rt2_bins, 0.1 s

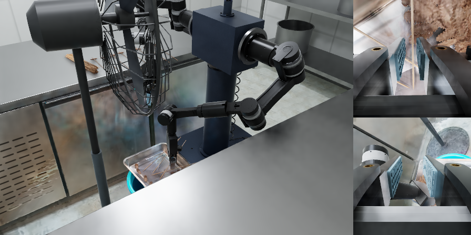R 416 -29 741, 40 68 -61, 30 -73 -62, 28. L 362 69 378, 0 0 -100, 39 92 0, 14. Camera 1024 1099 1522, -46 -69 -56, -83 56 0

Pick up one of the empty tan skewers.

0 128 128 128 128 128 128 167 127 127 127 128 128 127 205
